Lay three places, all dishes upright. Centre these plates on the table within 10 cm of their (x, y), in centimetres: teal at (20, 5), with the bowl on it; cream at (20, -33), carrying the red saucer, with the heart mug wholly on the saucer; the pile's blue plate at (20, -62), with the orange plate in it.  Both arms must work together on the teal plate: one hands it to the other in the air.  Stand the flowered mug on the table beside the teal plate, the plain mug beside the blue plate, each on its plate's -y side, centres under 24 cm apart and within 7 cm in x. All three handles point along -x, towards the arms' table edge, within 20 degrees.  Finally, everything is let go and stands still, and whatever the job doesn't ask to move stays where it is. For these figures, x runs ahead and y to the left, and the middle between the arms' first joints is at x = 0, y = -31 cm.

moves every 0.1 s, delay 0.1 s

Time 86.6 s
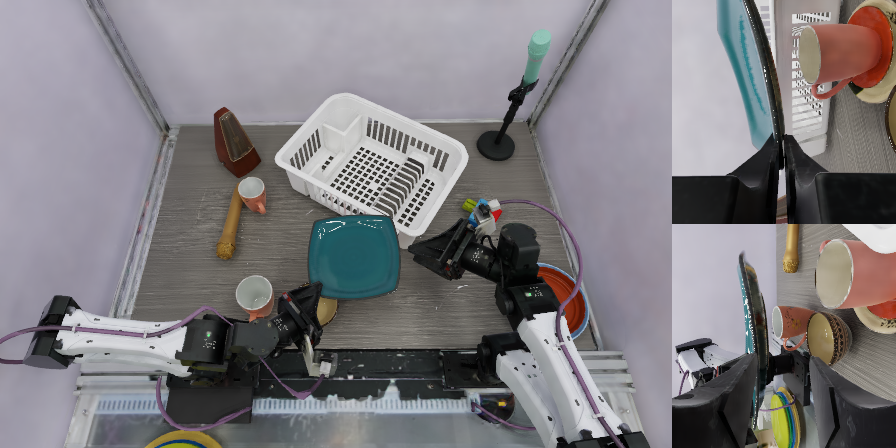C561 R537690341425529559535594498041 L490693322578529556481595477005

L495517503500498511496
L496517502500498511496
L496517502500498511496
L496516502500498510496
L496513502500498508496
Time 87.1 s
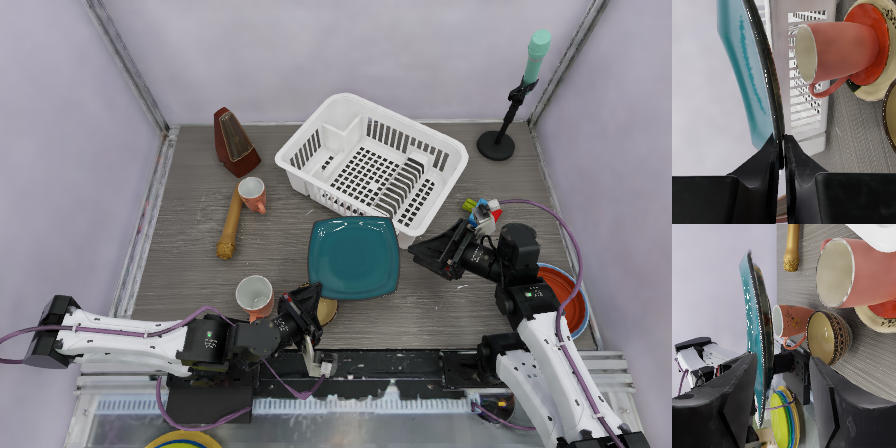C561 R537690340424529559535594499041 L490694322576531556478595477005

L495509502500498505496
L496504502
L498501502
L499499502
L499499502
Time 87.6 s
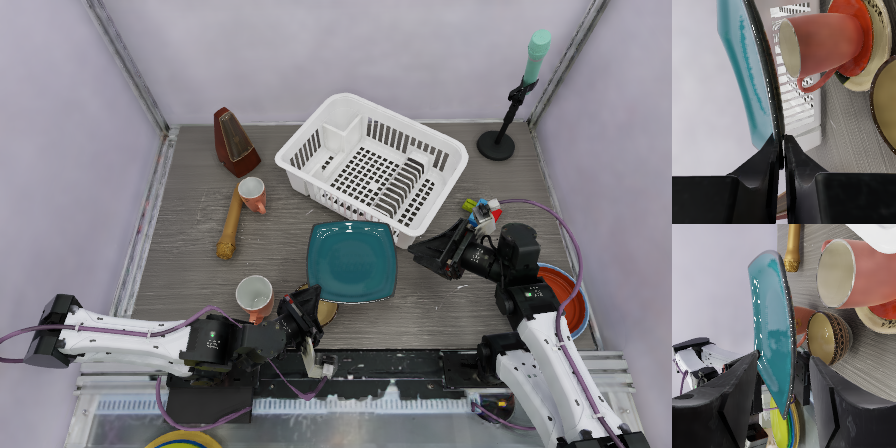C561 R537690341424529559535594499041 L489697322574536557472593477005

hold
hold
hold
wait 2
R495499511507504500500
R490497522514508499500
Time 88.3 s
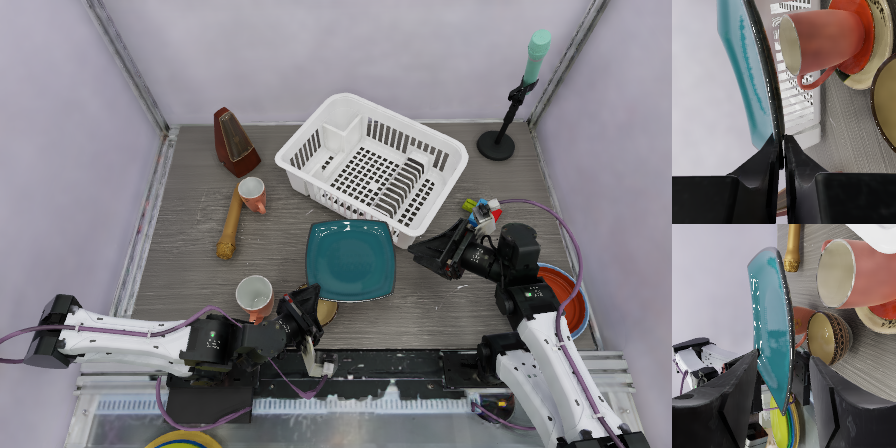C561 R537690341424529559535594500041 L489697322573536558472593477005

R484502520511508500500
R482503516505508501500
R483503513502508502500
R483502511501507502500
R484503509500505501500
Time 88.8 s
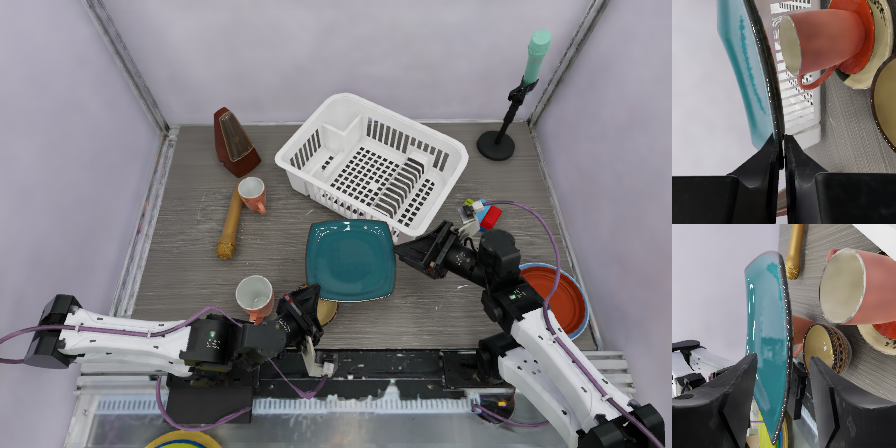C561 R530693342425525561536593507041 L489697323573536558472593477005

R486504507500504501500
R491505503498502500500
R495507499497500499500
R499504500498501500483
R500502500498501500483
